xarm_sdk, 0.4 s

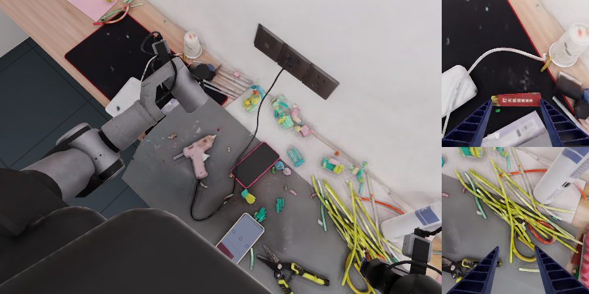R 329 -348 139, 36 9 -93, 26 -97 0, 56. L 469 412 48, 33 58 -75, 87 -50 0, 73. Camera 158 -19 847, 25 18 -95, 59 -81 0
right.set_servo_cartesian([328.6, -348.4, 138.7, 179.9, -21.9, 14.9])
right.set_gripper_position(462)
left.set_servo_cartesian([469.2, 412.2, 48.2, -179.8, -41.6, 59.9])
left.set_gripper_position(599)

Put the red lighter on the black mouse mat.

right.set_servo_cartesian([328.6, -348.4, 138.8, 179.9, -21.9, 15.0])
right.set_gripper_position(463)
left.set_servo_cartesian([472.1, 420.1, 29.2, -179.7, -41.8, 59.9])
left.set_gripper_position(264)
